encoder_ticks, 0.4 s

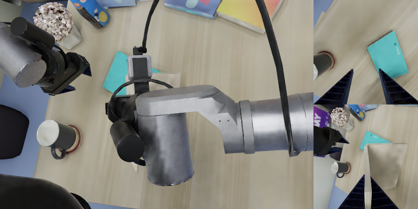R joints -68 -35 68 -123 -35 65 8, 333 122 235, 43 58 -70, 22 -81 -54, 7. L joints -44 62 -36 -99 57 89 10, 415 324 159, 19 17 -97, 65 -76 0, 56. Camera 150 -202 866, 25 38 -89, 11 -93 -36
1277,1652,2819,647,1653,2786,2138,7,1547,2758,1633,919,2693,3061,2158,56

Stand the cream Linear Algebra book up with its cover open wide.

1278,1653,2815,641,1662,2782,2140,0,1547,2758,1633,919,2693,3061,2158,55
